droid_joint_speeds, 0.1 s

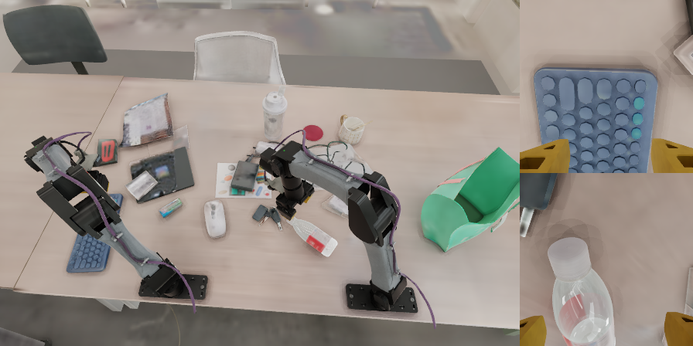R joints 47 122 102 -85 3 -3, 246 -59 91, -12 -22 -97, 78 -63 4, 63. L joints 50 116 96 -66 6 43, 273 610 99, 13 0 -99, 11 -99 1, 42. Camera -139 36 912, 53 3 -85, 6 -100 0

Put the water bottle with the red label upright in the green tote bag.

[0.05, 0.14, 0.13, -0.08, -0.02, -0.02, 0.34, 0.01, 0.12, 0.12, -0.05, -0.04, -0.03, 0.55]
